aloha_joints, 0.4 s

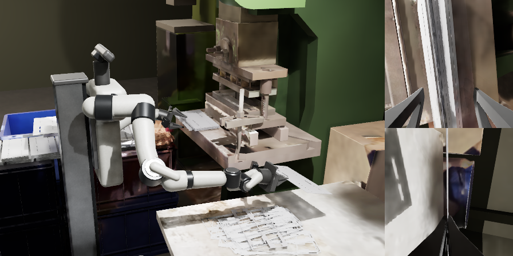R joints 2 48 8 -96 -44 -11 -11, 578 -415 152, 96 6 -28, 28 1 96, 1. L joints 32 24 40 -132 -42 -41 -39, 435 288 174, 88 -37 -31, -28 12 -95, 55. Camera -335 -1691 915, 36 87 -34, 92 -38 0
[0.558, 0.413, 0.705, -2.305, -0.735, -0.717, -0.672, 0.61, 0.038, 0.836, 0.142, -1.675, -0.767, -0.191, -0.198, 0.01]

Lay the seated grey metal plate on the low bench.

[0.558, 0.412, 0.705, -2.305, -0.736, -0.716, -0.672, 0.62, -0.091, 0.741, 0.049, -1.498, -0.844, -0.184, -0.195, 0.00]
